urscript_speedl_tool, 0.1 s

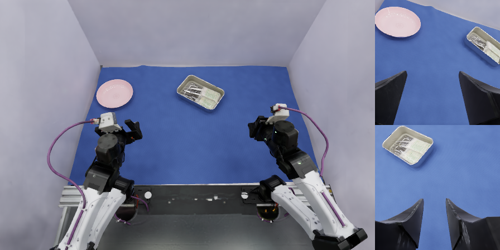R 287 727 413, -14 36 92, 98 16 9, 38. L -232 722 401, -5 19 98, 96 -27 10, 86. Camera 952, 1 87 49, 100 -2 0

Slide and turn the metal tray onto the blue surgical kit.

speedl(in_tool([-0.015, -0.073, 0.124, 0.20, -0.22, -0.34]), a=5) # right
rq_move(143) # right
speedl(in_tool([0.000, 0.000, 0.000, 0.00, 0.00, 0.00]), a=5) # left
rq_move(0) # left
